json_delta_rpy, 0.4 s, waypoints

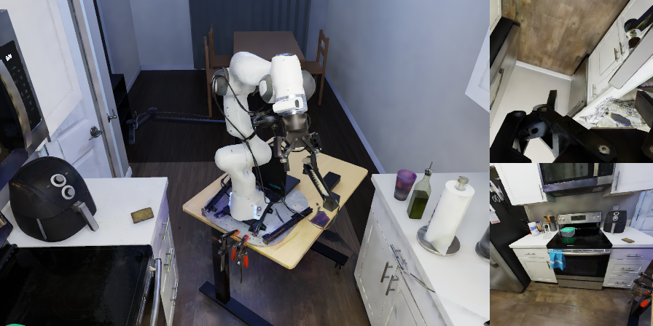R 284 418 535, 37 43 -82, -84 54 -9, 88. Camera 1107 802 1160, -67 -48 -56, -58 81 0

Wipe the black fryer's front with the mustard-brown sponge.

{"arm": {"position": {"x": 8.4, "y": -163.1, "z": -12.5}, "rotation": {"roll": -1.0, "pitch": 6.8, "yaw": -12.3}}}
